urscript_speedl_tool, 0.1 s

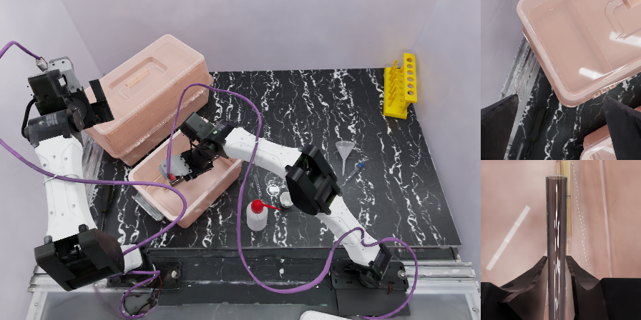R -175 867 470, -59 80 -9, -56 -32 77, 18. L -413 645 515, -27 59 76, 94 0 34, 91. Camera 941, -3 86 50, 100 3 0

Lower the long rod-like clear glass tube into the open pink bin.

speedl(in_tool([-0.018, -0.006, 0.047, 0.04, 0.01, -0.03]), a=5) # right
rq_move(223) # right
speedl(in_tool([0.000, 0.000, 0.000, 0.00, 0.00, 0.00]), a=5) # left
rq_move(0) # left
